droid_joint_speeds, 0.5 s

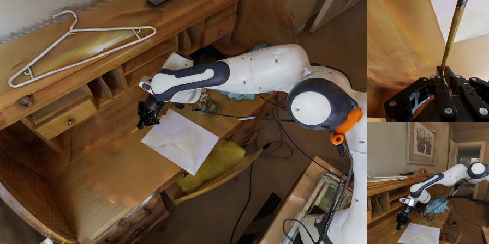R joints -23 52 33 -85 21 139 -93, 750 142 260, 16 62 -77, -97 25 0, 6. Camera 308 364 1054, 35 -38 -86, -74 -67 0

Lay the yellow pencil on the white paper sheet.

[-0.25, -0.20, 0.10, -0.38, 0.11, 0.05, -0.20, 1.00]
